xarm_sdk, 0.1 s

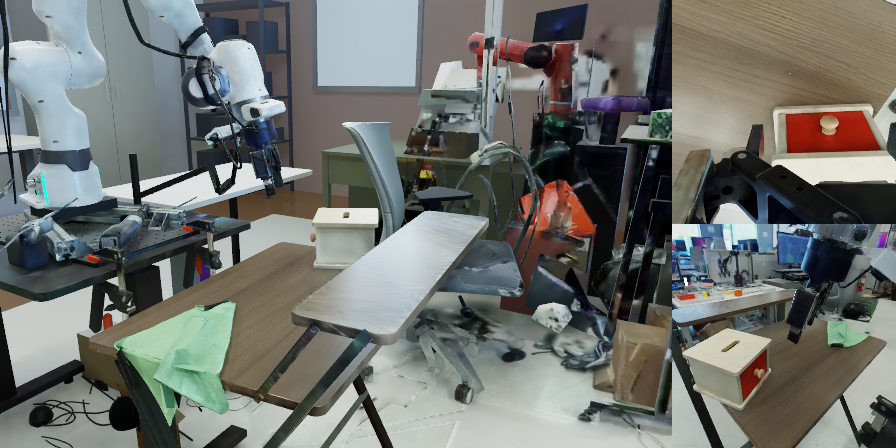R 509 200 172, 22 10 -97, -47 88 -1, 87. Camera 1297 -723 418, -54 80 -26, 83 56 0
arm.set_servo_cartesian([509.1, 199.7, 172.2, -179.2, 13.9, -152.0])
arm.set_gripper_position(846)

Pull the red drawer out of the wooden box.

arm.set_servo_cartesian([521.7, 221.2, 157.8, -179.7, 15.0, -150.5])
